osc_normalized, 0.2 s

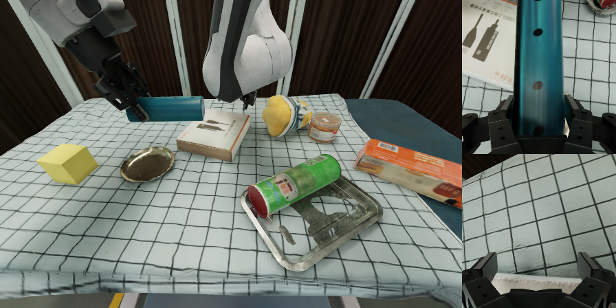R 685 40 73, 50 12 -86, -21 -94 -26, 83. L 454 217 160, 3 -42 -91, -100 -10 1, 49. Camera 86 -2 340, 77 6 -64, 7 -100 -2

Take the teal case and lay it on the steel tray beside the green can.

[-0.172, 0.020, 0.243, 0.234, 0.222, -0.285, -0.79, 0.003, 0.000, -0.001, 0.000, 0.000, 0.000, 0.80]
